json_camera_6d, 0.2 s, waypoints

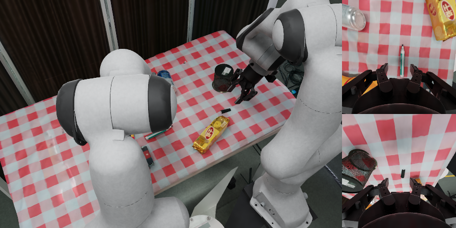R 263 -78 1321, -47 63 62, 35 77 -53, 59. L -63 29 1245, 14 50 86, 50 71 -50, 60. Camera 1114, 0 -58 -82
{"right": {"position": [0.263, -0.078, 1.321], "rotation": [0.812, 0.031, 0.583, 0.351, 0.772, -0.529], "gripper": 0.059}, "left": {"position": [-0.063, 0.029, 1.245], "rotation": [0.856, -0.495, 0.148, 0.497, 0.712, -0.496], "gripper": 0.060}}

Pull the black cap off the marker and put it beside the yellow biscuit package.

{"right": {"position": [0.272, -0.096, 1.282], "rotation": [0.814, 0.048, 0.578, 0.337, 0.772, -0.539], "gripper": 0.085}, "left": {"position": [-0.065, 0.018, 1.202], "rotation": [0.845, -0.511, 0.156, 0.514, 0.699, -0.498], "gripper": 0.085}}
